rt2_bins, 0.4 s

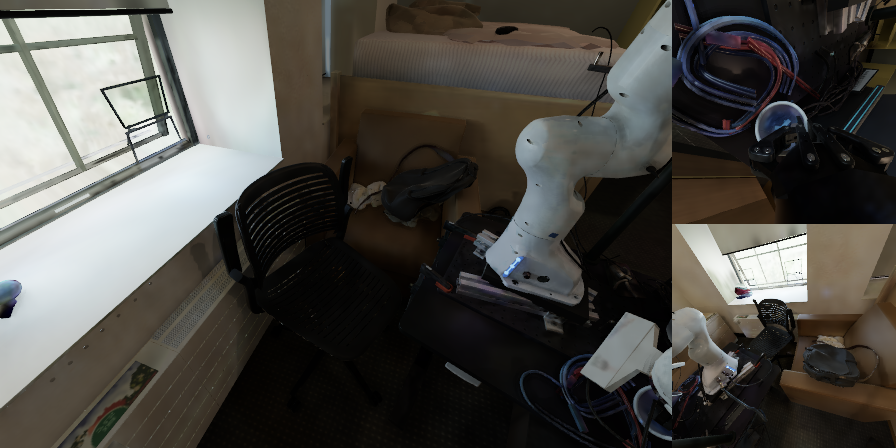R -293 183 80, -41 -53 -74, -22 -73 65, 10. Camera 117 689 620, 43 -63 -64, -82 -58 2

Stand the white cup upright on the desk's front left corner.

0 142 137 168 128 128 128 254
